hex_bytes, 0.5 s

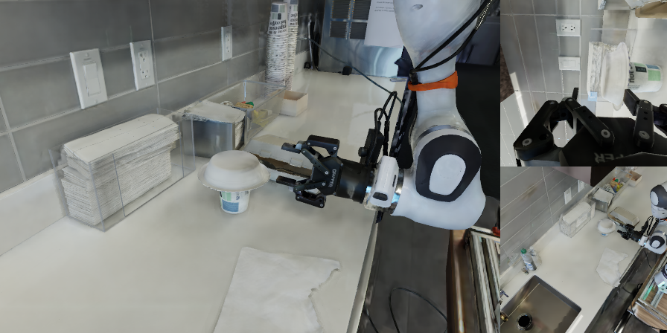R 72 305 607, -94 -8 34, -8 100 2, 71. Camera 435, 1 46 89, 100 -2 0

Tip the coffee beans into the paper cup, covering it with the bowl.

8007FE7C88008008002F5
